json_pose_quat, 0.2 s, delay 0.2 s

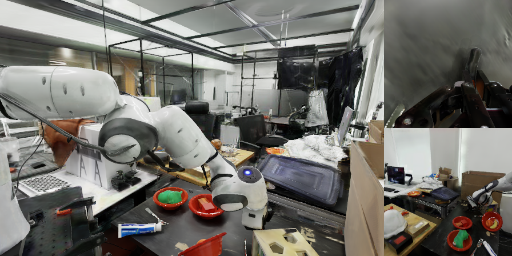R 781 -178 27, 47 16 -87, 85 -34 40, 13. Camera 168 -564 577, 56 80 -20, 82 -57 0
{"arm": {"position": [0.781, -0.178, 0.027], "rotation": [0.078, 0.781, 0.569, 0.245], "gripper": 0.013}}

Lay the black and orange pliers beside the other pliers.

{"arm": {"position": [0.782, -0.179, 0.027], "rotation": [0.077, 0.780, 0.570, 0.246], "gripper": 0.029}}
